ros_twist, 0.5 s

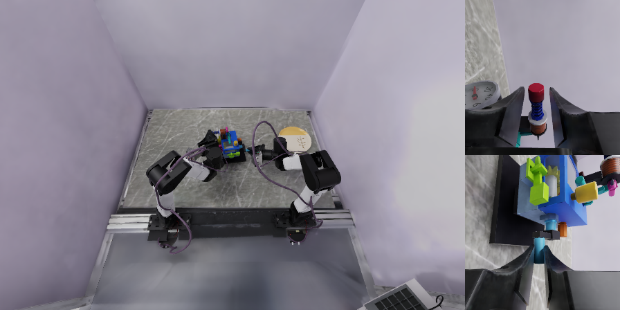R 354 -96 97, 29 92 -28, 54 8 84, 14. L 397 119 187, 89 45 1, 1 -3 100, 38. Camera -196 22 937, 53 -3 -85, -2 -100 2

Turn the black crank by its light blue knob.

right_twist: {linear: {x: 0.065, y: 0.012, z: -0.022}, angular: {x: -0.01, y: 0.03, z: 0.01}}
right_gripper: {position: 0.000}
left_twist: {linear: {x: 0.000, y: 0.000, z: 0.000}, angular: {x: 0.00, y: 0.00, z: 0.00}}
left_gripper: {position: 0.038}
